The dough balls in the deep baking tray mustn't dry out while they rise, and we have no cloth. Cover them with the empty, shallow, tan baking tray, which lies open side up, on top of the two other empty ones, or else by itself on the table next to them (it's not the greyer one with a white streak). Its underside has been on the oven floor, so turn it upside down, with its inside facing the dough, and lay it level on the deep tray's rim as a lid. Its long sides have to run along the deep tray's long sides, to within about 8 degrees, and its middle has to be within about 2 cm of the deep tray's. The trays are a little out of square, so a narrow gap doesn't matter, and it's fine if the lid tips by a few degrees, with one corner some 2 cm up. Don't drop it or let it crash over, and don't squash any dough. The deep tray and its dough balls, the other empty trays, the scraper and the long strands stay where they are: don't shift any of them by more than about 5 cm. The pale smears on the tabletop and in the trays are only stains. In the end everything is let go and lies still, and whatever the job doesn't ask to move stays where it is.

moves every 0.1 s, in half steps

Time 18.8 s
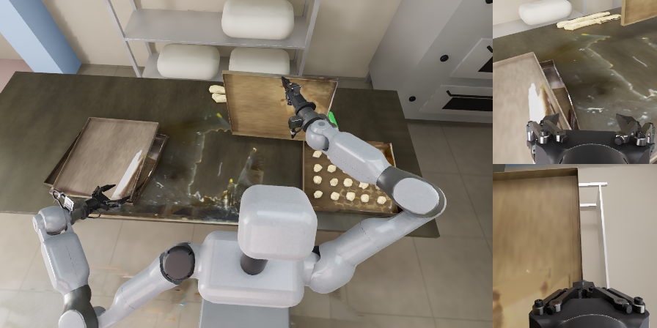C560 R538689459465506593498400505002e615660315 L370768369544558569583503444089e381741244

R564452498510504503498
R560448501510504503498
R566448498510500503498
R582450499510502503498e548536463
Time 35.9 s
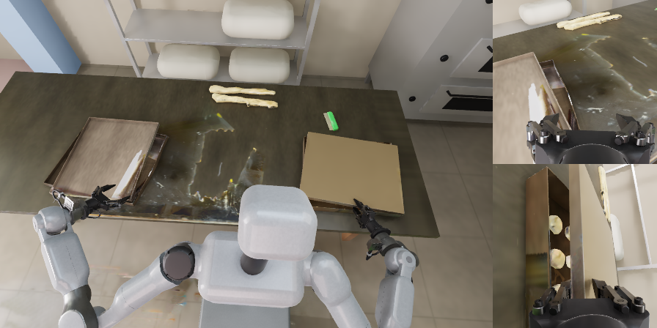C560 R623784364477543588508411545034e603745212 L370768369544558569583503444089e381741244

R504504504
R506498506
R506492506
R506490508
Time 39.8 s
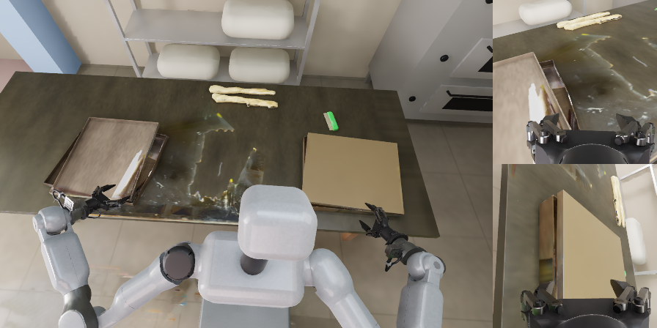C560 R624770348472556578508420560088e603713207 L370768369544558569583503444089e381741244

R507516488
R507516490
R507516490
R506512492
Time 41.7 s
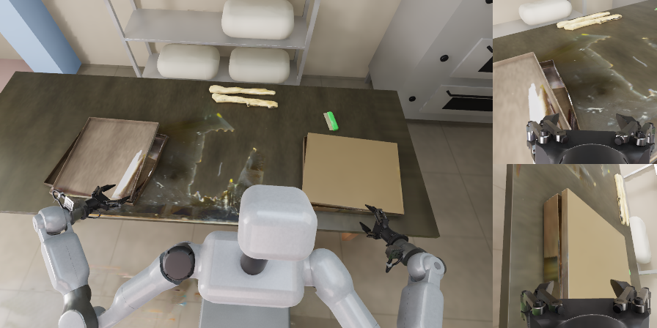C560 R624772346473557577508421561088e603713207 L370768369544558569583503444089e381741244

done
